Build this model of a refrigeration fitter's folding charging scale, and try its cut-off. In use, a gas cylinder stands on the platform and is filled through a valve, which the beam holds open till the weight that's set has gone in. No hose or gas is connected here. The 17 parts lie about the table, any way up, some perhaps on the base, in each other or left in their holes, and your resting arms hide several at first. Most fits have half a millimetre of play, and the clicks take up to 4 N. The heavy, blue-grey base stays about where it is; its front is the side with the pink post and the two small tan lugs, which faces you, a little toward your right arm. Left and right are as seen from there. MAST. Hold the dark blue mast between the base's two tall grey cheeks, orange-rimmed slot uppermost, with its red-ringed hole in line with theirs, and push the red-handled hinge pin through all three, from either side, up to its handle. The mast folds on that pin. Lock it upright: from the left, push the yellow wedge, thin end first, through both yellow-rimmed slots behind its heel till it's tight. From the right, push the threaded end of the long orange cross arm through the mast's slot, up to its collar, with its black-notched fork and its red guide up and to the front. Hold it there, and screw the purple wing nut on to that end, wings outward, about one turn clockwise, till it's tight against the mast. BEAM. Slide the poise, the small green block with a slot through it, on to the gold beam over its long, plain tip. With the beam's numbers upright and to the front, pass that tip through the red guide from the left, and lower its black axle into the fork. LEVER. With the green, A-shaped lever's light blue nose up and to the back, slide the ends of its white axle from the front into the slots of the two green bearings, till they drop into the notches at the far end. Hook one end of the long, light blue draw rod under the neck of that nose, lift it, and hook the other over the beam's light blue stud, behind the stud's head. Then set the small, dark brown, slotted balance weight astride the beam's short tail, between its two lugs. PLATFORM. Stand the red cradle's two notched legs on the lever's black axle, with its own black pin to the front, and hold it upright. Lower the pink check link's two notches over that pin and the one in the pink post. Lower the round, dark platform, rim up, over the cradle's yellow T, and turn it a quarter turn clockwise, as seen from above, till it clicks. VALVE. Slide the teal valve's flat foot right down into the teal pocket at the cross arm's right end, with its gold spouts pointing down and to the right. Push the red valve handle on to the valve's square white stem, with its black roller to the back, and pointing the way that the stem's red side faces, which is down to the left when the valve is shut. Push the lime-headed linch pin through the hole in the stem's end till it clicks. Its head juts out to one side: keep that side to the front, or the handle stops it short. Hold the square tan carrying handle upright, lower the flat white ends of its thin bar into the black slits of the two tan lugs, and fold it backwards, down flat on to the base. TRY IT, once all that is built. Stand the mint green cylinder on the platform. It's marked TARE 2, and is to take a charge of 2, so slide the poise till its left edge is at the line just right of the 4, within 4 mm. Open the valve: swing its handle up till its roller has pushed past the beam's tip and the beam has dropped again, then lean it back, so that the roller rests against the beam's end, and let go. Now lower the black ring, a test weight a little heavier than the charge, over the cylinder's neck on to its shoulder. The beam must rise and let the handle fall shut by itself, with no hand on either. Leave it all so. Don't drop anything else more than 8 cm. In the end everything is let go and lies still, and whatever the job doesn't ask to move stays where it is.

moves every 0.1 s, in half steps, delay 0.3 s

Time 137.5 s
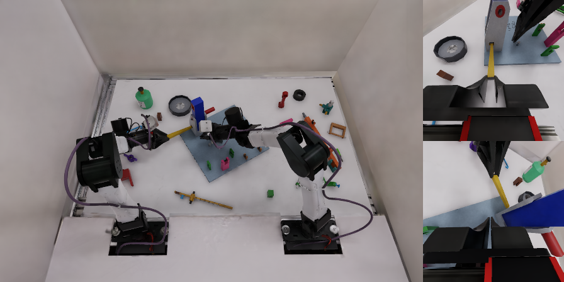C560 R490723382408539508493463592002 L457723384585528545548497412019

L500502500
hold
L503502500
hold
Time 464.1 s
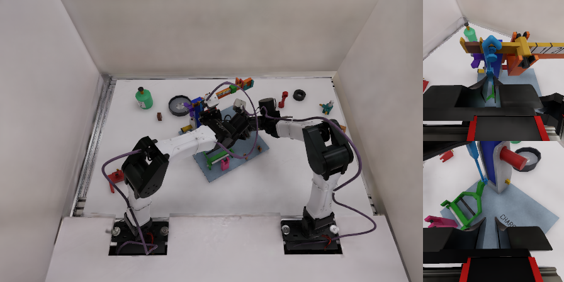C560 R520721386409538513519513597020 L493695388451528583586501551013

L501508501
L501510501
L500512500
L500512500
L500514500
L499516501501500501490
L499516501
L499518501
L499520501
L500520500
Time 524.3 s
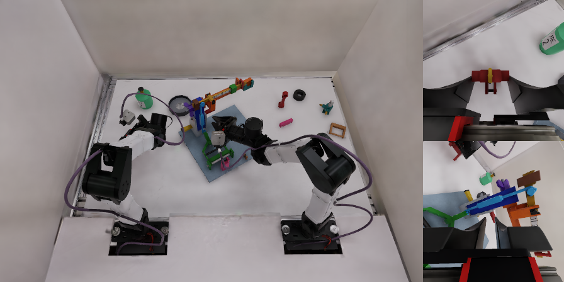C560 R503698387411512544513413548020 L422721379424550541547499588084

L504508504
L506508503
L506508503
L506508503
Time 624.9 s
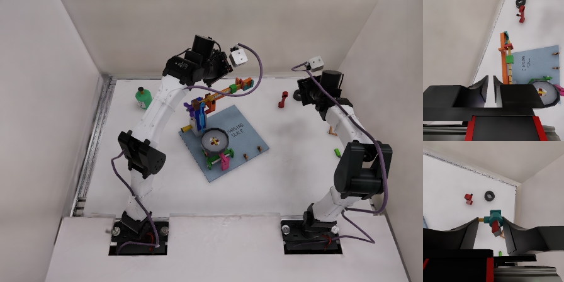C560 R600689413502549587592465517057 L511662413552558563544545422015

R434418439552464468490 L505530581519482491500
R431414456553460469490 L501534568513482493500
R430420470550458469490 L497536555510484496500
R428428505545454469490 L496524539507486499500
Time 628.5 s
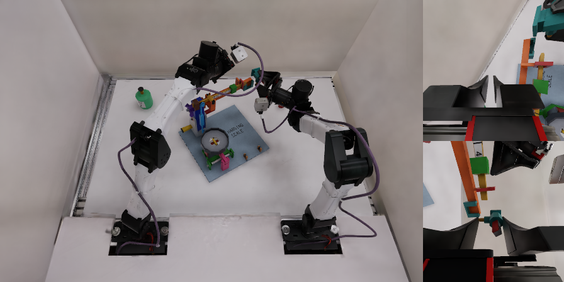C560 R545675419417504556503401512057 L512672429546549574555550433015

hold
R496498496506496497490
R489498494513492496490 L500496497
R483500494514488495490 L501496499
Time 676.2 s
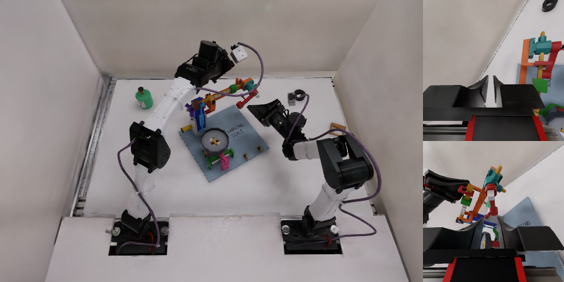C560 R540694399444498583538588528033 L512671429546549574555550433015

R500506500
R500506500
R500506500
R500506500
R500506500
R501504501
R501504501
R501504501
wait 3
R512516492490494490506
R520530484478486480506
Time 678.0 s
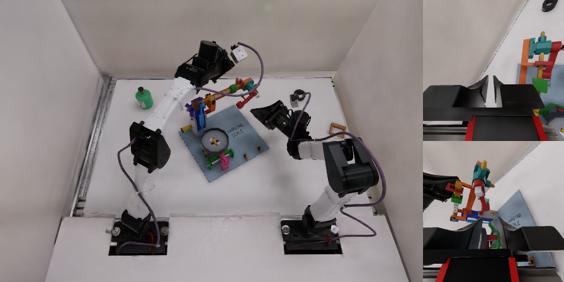C560 R547699397442515580546587517038 L512671429546549574555550433015

R550530469470476465500
R552532468470476465500
R555532468471476467500
R558530462471476469500
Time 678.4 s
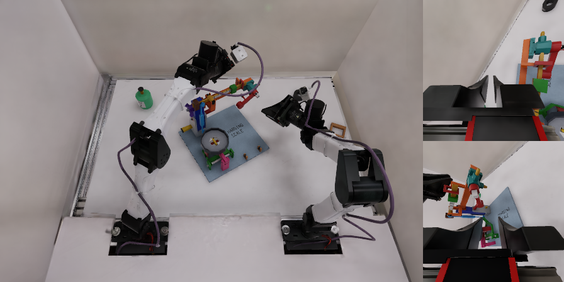C560 R558699395441533573558581511038 L512671429546549574555550433015

R559532458470474471500
R562536455466474469500
R565540452463474469500
R571540447460474466500
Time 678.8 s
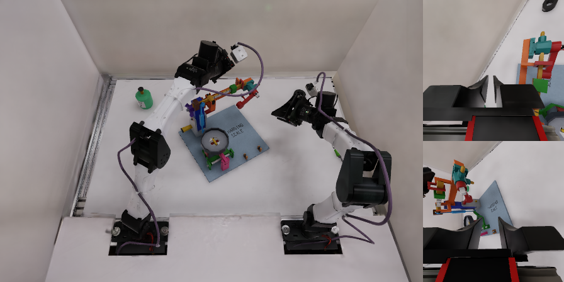C560 R568699393443550565569572506038 L512671429546549574555550433015

R575540443459474465500
R582540442456472462500
R585538439456472462500
R560532447463476472500
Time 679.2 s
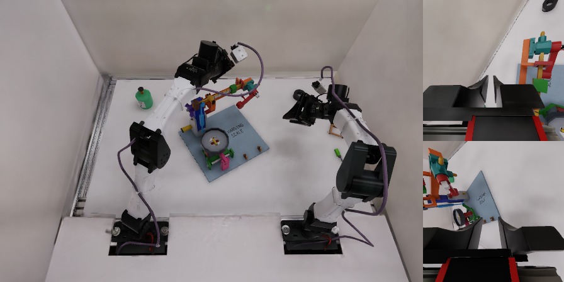C560 R579701390446565554578563503038 L512671429546549574555550433015

R561532445463476472500
R567528448461476471500
R583526454460474466500
R596528453459474465500
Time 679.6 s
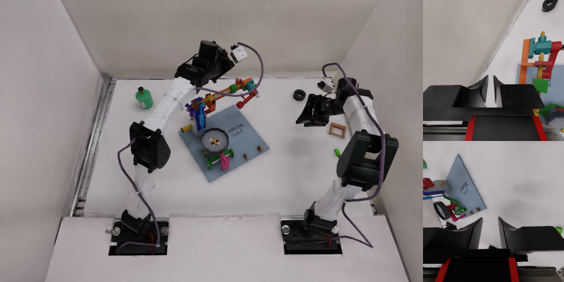C560 R592704385455581537588548501038 L512671429546549574555550433015

R595530446454474463500
R594528445453474465500
R594528445453472465500
R595528446453472465500
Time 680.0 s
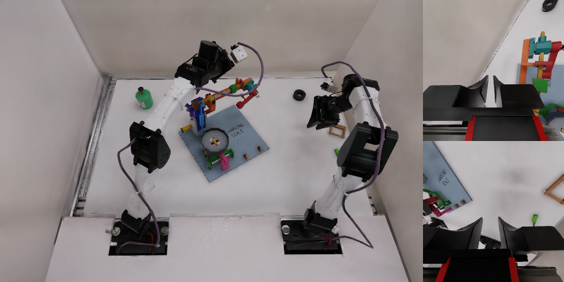C560 R603706383466591524594535503038 L512671429546549574555550433015

R596532448454474463500
R595532452454476463500
R569524460463480472500
R563524468468484475500
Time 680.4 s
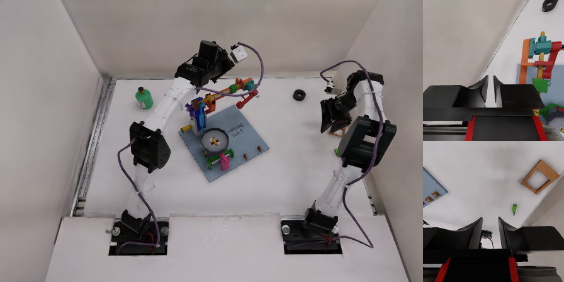C560 R620710380484599504598516509038 L512671429546549574555550433015

R556524475472486479500
R554524479477486481500
R542520483479490487500
R525524480482492492500
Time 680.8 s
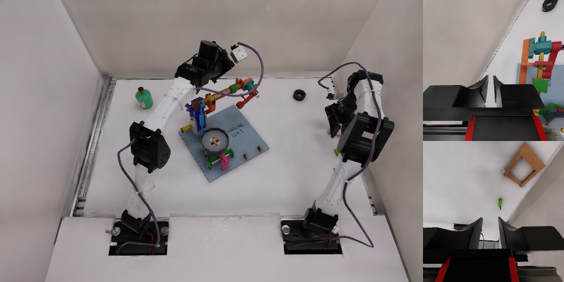C560 R628713377496600492599505514038 L512671429546549574555550433015

R513526482486494497500
R506530483487496501500
R503534480486496502500
R503534480486496502500
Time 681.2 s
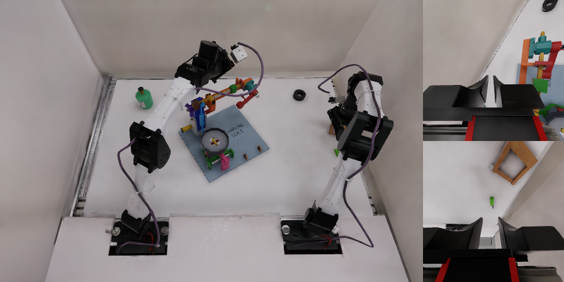C560 R634716377504599487599498516038 L512671429546549574555550433015

R503534480486496502500
R502536479486496502500
R501534480486496502500
R501530480486496502500
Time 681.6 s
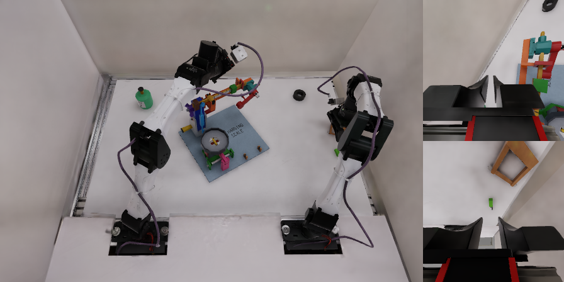C560 R634718376504599487599498516038 L512671429546549574555550433015

R501522483486496502500
R501520483487496504500
R501518483486496502500
R501518483487496504500
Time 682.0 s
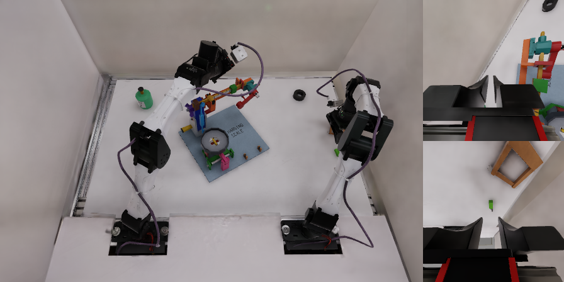C560 R635721376504599486599499516038 L512671429546549574555550433015

R499516482487496504500
R499514484489498502500
R499506484490498501500
R498500486493500501500
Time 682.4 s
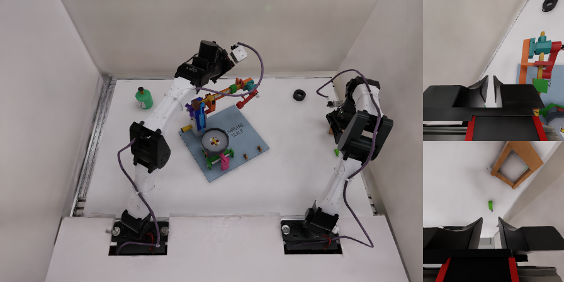C560 R635722375503599485599499517038 L512671429546549574555550433015

R497498491
R497498494
hold
hold
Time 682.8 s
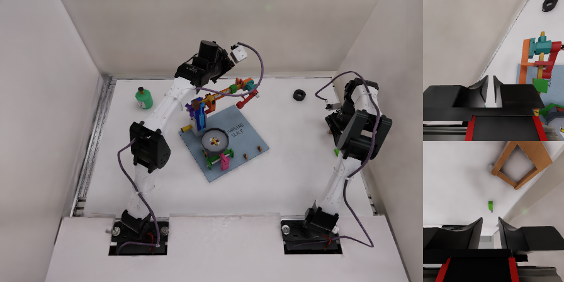C560 R635723374503598481598500518038 L512671429546549574555550433015

hold
hold
R507514496499502499489
R513528490499506496489
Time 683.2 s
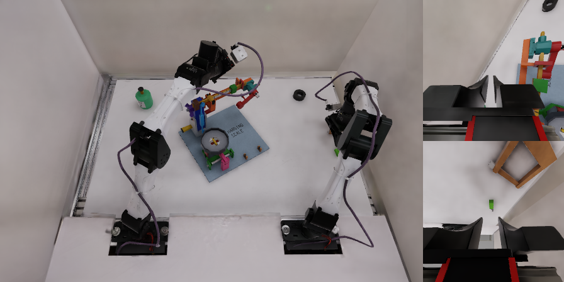C560 R635723373503598480598501518038 L512671429546549574555550433015

R515538486497506497492
R516542491497506497500
R513536502
R508534509
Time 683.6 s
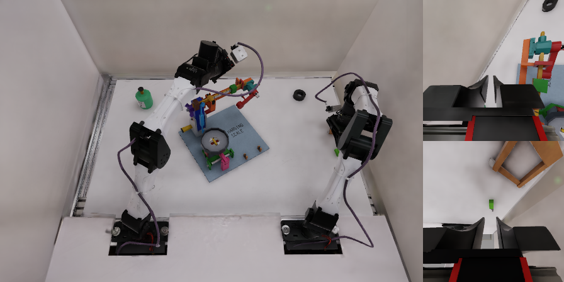C560 R635725371502597478599502517028 L512671429546549574555550433015

R504526510506500497500
R504522510506500497500
R504522510
R504516510
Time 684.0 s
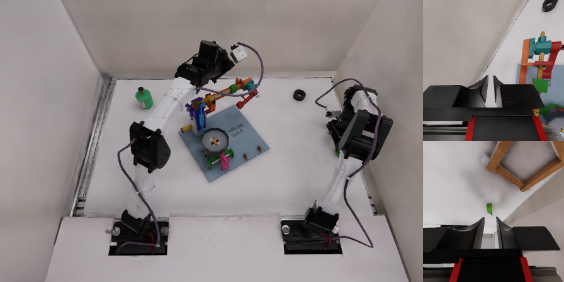C560 R636730369502597475599502516028 L512671429546549574555550433015

R504518510
R504518510
R503520506
R501520504501502499500
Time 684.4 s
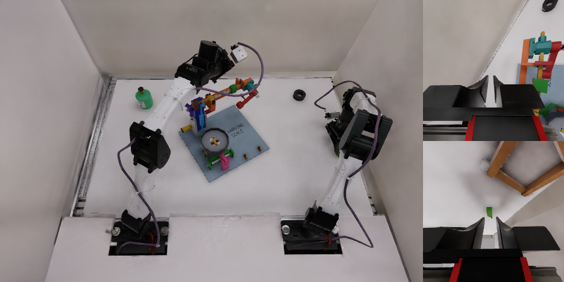C560 R636732369502597476599502516028 L512671429546549574555550433015

R503514506
R503510509
R503506509
R504504510
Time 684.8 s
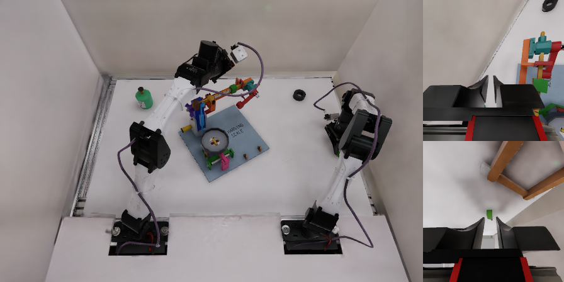C560 R636734369502597475599502516028 L512671429546549574555550433015

R504502510
R504504510
R503502509
R503502506
R501502504
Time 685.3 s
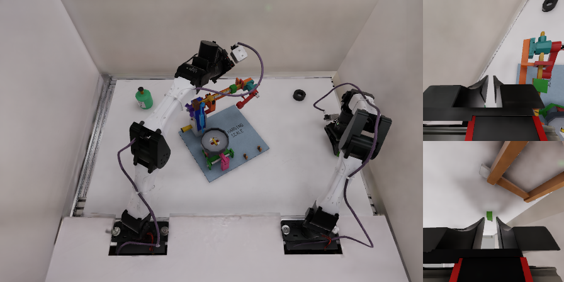C560 R636734369502597475599502516028 L512671429546549574555550433015

hold
hold
hold
hold
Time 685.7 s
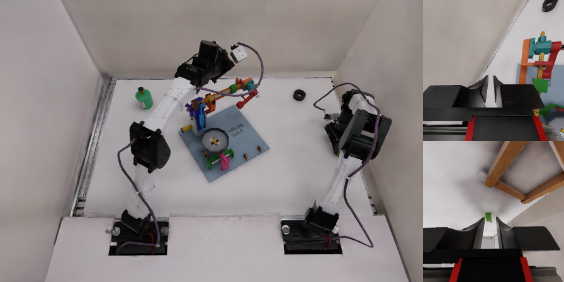C560 R637735370503597477599501516028 L512671429546549574555550433015

R501498499
R503496500
R504494499
R506494500
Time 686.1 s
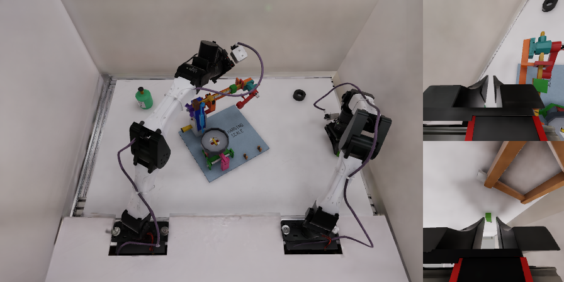C560 R637735370503597477599501515028 L512671429546549574555550433015

R507492499
R508490500
R510488502
R508486503
R508486500
R507486499
R507486499
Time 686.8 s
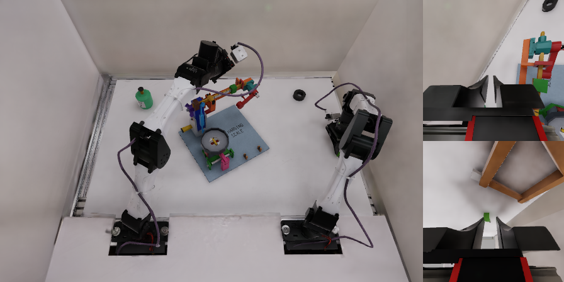C560 R638735370503597477599500514028 L512671429546549574555550433015

R507486499
R507486499
R507486496497496503500
R507486496497496503500
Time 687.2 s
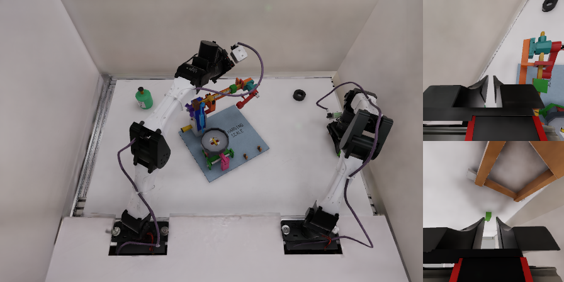C560 R639734371503597478599500513028 L512671429546549574555550433015

R507486496497494503500
R507486496497494503500
R506486497497494503500
R507486499499494501500
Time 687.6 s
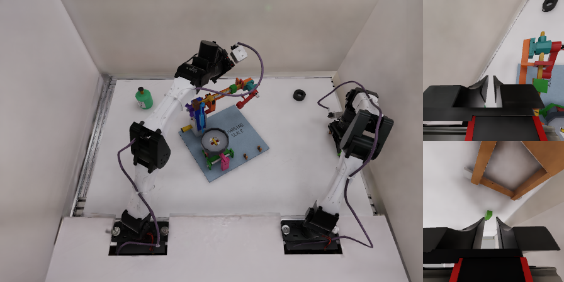C560 R640733371503597477599500513028 L512671429546549574555550433015

R507486499499494501500
R507488499499494501500
R504488499499494501500
R504490499499494501500
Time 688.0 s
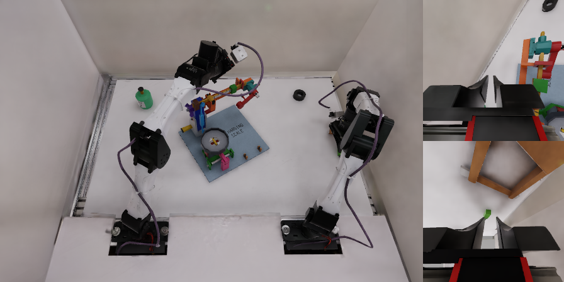C560 R640733371503597477599500513028 L512671429546549574555550433015

R503492497499494501500
R501492499499494501500
R501492499
R501494499
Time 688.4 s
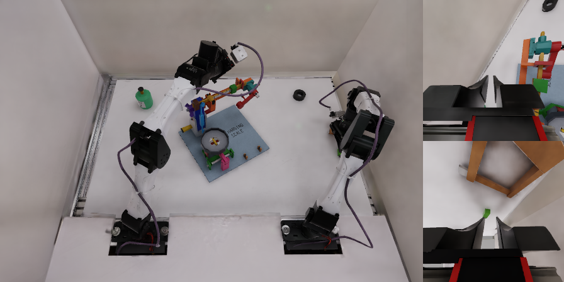C560 R641732371503597477599500513028 L512671429546549574555550433015

hold
hold
hold
hold
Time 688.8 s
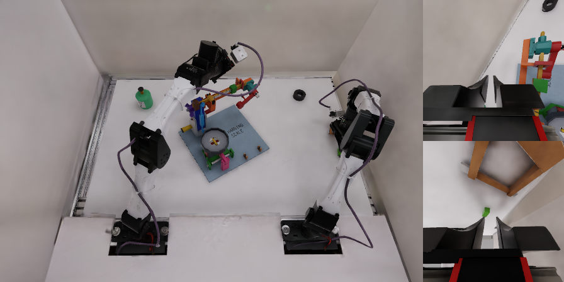C560 R641731371503597477599500515028 L512671429546549574555550433015

R493500501501516501500
R484502501501532501500
R483504499501540501500
R482506501500542503500
R482508501500540503500
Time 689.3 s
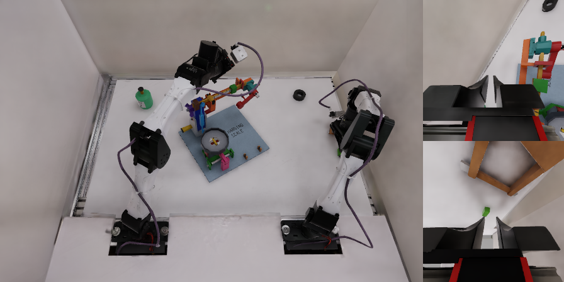C560 R641731371503597477599500514028 L512671429546549574555550433015

R483508502500540503500
R482506501500538503500
R483506502501536504500
R486506502501534504500
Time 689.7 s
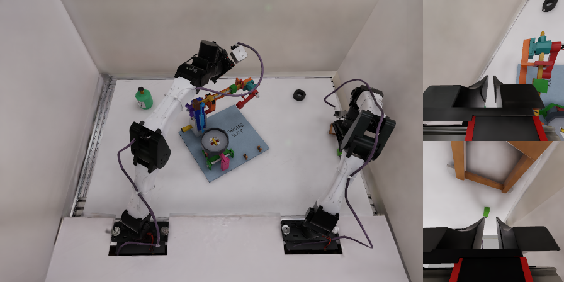C560 R641731370500597476600499499028 L512671429546549574555550433015

R487506504503530503500
R489512505503522503500
R490518507503514503500
R491522508503510503500
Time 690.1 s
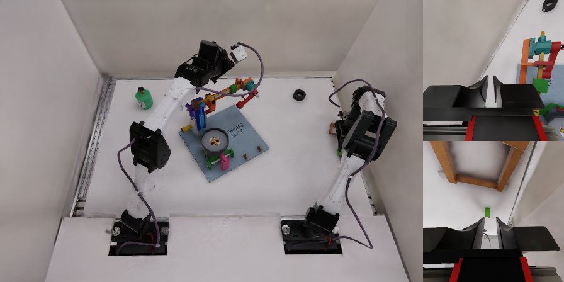C560 R640732370497597476599499484028 L512671429546549574555550433015

R490526507503508503500
R490528504501508504500
R489524502501508504500
R487520501500508503500
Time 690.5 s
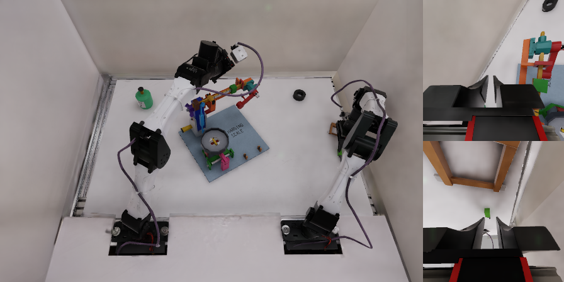C560 R640732370496597476598499481028 L512671429546549574555550433015

R487518501500506503500
R489518500500506503500
R490518501500506503500
R489516502500506503500
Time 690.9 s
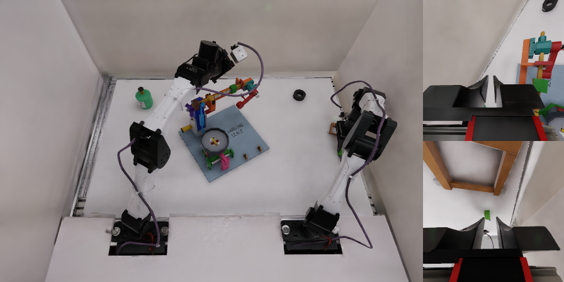C560 R640733370496597476598499480028 L512671429546549574555550433015

R490514501500506503500
R491508503
R494504503
R497500503
hold
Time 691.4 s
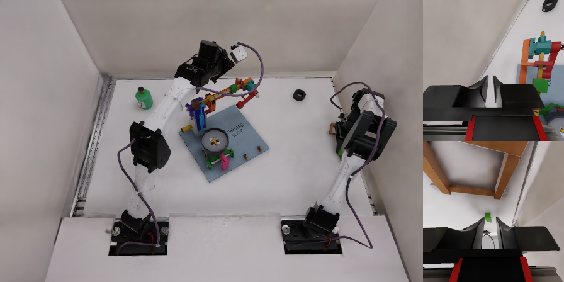C560 R639735370495597476598500478028 L512671429546549574555550433015

R499500501500500500472
R500500500500498500472
R500500500500498500483
R501500499500500500489
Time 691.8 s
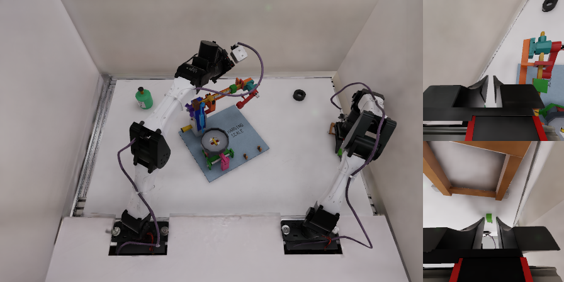C560 R639735370494597477597500477023 L512671429546549574555550433015

R501498499500498500489
R501500499500498500489
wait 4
R483478502501504504490
R467458506504508510490
R454442510505512514490
R447430514507516516490
R437414524511520517490
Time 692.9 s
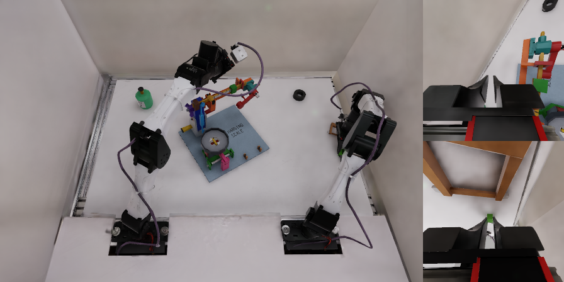C560 R638735370493597477597501477012 L512671429546549574555550433015

R427402528515522519490
R420394529516526520490
R416384530518528522490
R418384533519528520490
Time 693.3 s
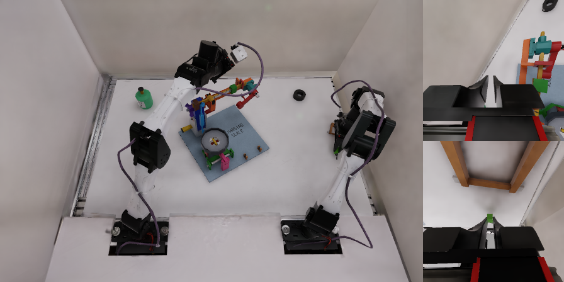C560 R632732371484596477595509471012 L512671429546549574555550433015

R418388533521528522490
R416390533519530523490
R413390533520530525490
R433406528516524517490
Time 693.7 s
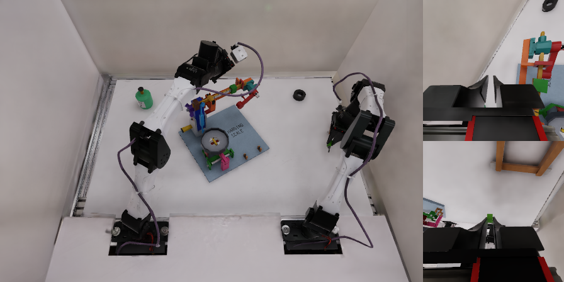C560 R622722375473595485590520462012 L512671429546549574555550433015

R431406529518522519490
R430402530519524520490
R421396533521526522490
R414388537523528525490 L510490488493500490507
